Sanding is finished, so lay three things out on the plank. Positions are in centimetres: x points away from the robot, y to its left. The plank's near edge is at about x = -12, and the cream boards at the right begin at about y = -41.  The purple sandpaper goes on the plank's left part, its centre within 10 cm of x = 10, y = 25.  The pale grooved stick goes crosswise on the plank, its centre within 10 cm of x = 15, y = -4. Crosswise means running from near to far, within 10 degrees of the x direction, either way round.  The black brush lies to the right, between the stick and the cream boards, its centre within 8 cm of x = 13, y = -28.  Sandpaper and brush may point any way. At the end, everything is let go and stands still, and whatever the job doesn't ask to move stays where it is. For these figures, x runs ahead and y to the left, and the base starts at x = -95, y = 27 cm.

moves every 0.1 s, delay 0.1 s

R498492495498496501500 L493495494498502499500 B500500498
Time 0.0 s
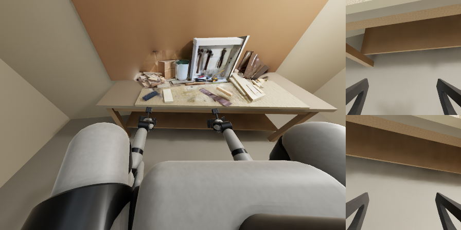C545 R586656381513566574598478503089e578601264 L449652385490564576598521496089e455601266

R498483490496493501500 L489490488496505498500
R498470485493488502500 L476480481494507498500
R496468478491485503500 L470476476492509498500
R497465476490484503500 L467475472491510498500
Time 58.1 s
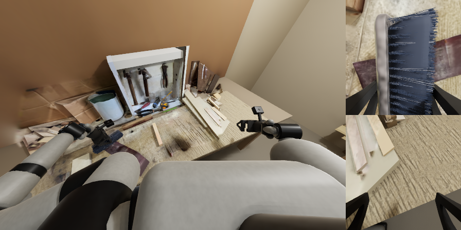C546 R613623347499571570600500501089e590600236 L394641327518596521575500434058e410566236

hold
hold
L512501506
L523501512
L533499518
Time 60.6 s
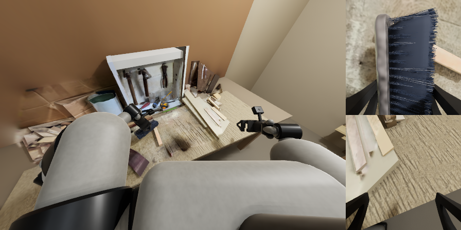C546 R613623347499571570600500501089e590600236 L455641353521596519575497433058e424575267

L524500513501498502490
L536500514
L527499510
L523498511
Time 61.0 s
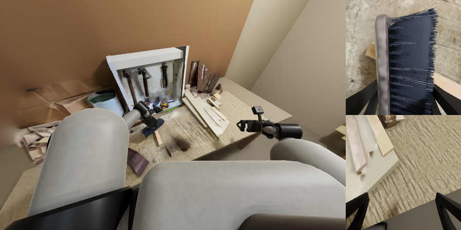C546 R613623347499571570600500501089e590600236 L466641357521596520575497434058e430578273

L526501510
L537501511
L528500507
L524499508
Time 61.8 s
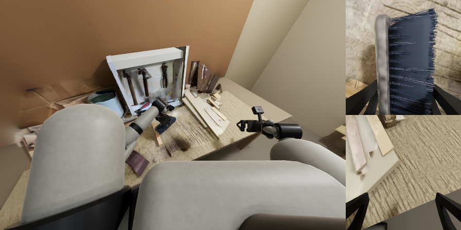C546 R613623347499571570600500501089e590600236 L488641363520596520576498435058e445583283

L528502503e519500512
L538502502
L529499502
L526500502
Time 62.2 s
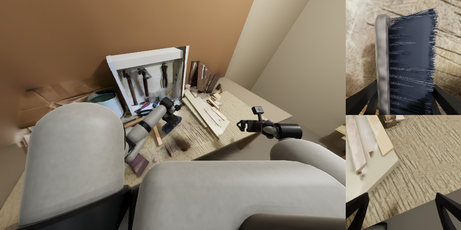C546 R613623347499571570600500501089e590600236 L500642364520596520576498435058e453584286

L528503503
L538504501
L529501499
L523510499
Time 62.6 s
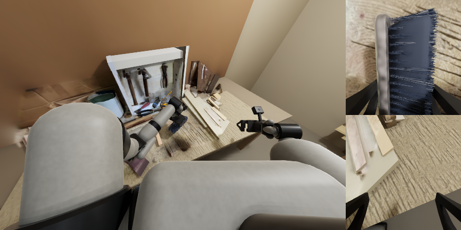C546 R613623347499571570600500501089e590600236 L511642364520596521576498435058e463585289

L521521500500498502490
L521518500
L516519499e511500502
L504525502e504498502
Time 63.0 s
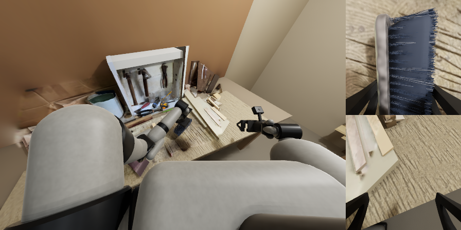C546 R613623347499571570600500501089e590600236 L518650364519596520577498437057e469587289

L499521502
L500514499
L503506501
L501505500
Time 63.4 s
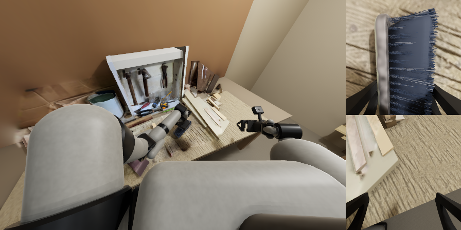C546 R613623347499571570600500501089e590600236 L517655364518596520578498437057e470586289

L499504499500500501534
L500503499500501501534
L500503500501501501524
L500502500501500501505
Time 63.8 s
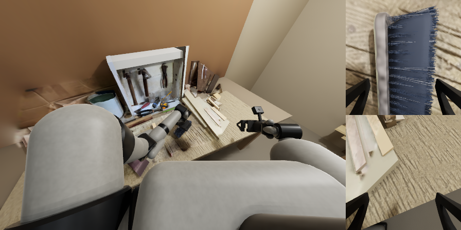C546 R613623347499571570600500501089e590600236 L518656365519596520577499437089e470586290

L499502499
hold
hold
L500487501
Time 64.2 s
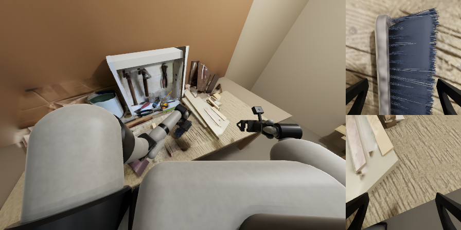C546 R613623347499571570600500501089e590600236 L517656365518596521578500437089e470586289

L500474500
L498457497502501498500
L493447494504500496500
L487454489506500496500
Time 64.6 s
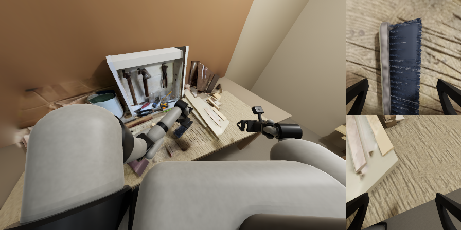C546 R613623347499571570600500501089e590600236 L518644364520595522577499436089e467586289

L485463488506499495500
L487487488502499497500
L493499495
L498503498
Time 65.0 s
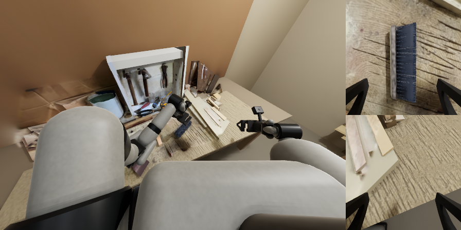C546 R613623347499571570600500501089e590600236 L514631361524593529577500436089e460589284

hold
Le497497502
Le497497502
L496501501
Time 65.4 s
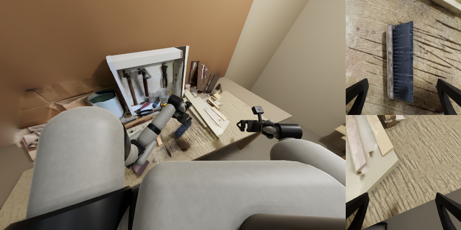C546 R613623347499571570600500501089e590600236 L515632359525593528577499436089e460589284

L497500502
hold
hold
hold
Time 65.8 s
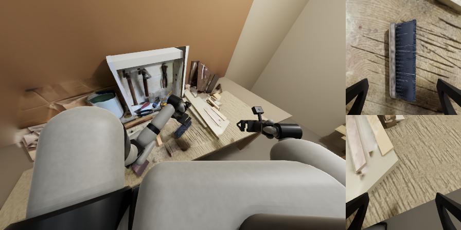C546 R613623347499571570600500501089e590600236 L514632360525593528577499436089e459589284

hold
hold
hold
hold
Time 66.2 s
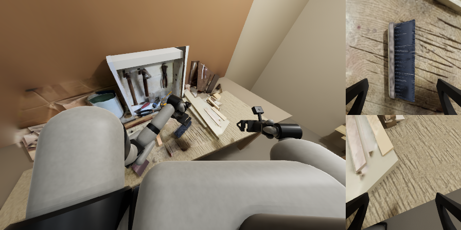C546 R613623347499571570600500501089e590600236 L514632360525593528577499436089e459589284

done
